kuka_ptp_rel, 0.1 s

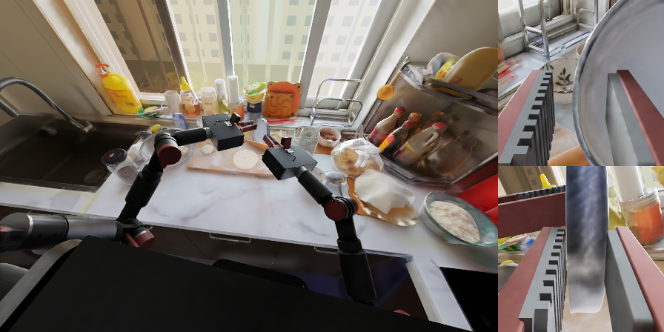R joints 116 -105 -107 -88 36 34 -16, 549 43 247, 75 66 0, 62 -71 -34, 13. L joints -109 -87 118 -117 -30 53 12, 607 114 250, 65 -74 -17, -75 -66 -1, 18. Torso joints 520. Base. Head 12 50. Camera 109 13 625, 63 14 -76, 21 -98 -1

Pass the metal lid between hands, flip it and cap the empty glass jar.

R: GRIP(7.4)
L: PTP_REL {A1 0.98, A2 1.58, A3 -0.90, A4 -2.50, A5 -1.11, A6 0.79, A7 -0.30}
L: GRIP(17.8)
